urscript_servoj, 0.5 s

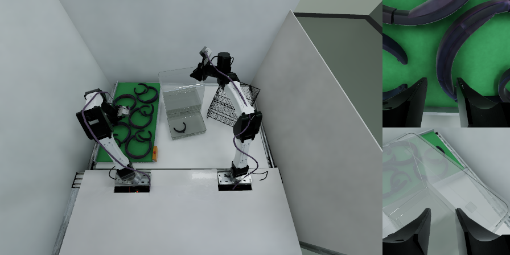R joints 11 116 118 -17 -46 -10, 515 -45 354, 46 87 -20, 88 -47 -3, 28. L joints 30 121 98 -75 17 112, 354 453 77, -1 -32 -95, -100 -7 3, 34. Camera -164 1 964, 47 -4 -88, -2 -100 4
servoj([0.1991, 2.0285, 2.0639, -0.3024, -0.7998, -0.1756]) # right
rq_move(176) # right
servoj([0.5315, 2.1109, 1.7060, -1.3060, 0.2919, 1.9579]) # left
rq_move(158) # left

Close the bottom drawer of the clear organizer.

rq_move(177) # right
servoj([0.1731, 1.7086, 1.5623, -1.3819, -0.0283, 1.2092]) # left
rq_move(126) # left
